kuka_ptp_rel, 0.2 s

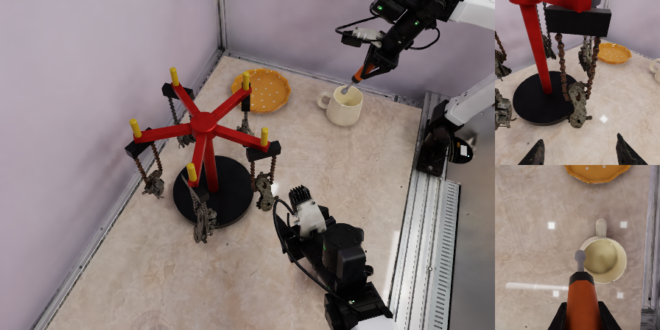R joints -2 69 73 -72 -6 -5, 258 -388 220, 36 9 -93, 9 -99 -6, 24. L joints -52 80 46 15 -10 -7, 295 75 213, 71 -63 -33, -65 -76 6, 60. Camera 242 413 885, 23 -50 -83, -91 -41 0

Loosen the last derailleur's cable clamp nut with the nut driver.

R: PTP_REL {A1 -0.78, A2 0.78, A3 0.39, A4 -0.53, A5 0.26, A6 0.43}
R: GRIP(0.0)
L: GRIP(59.7)
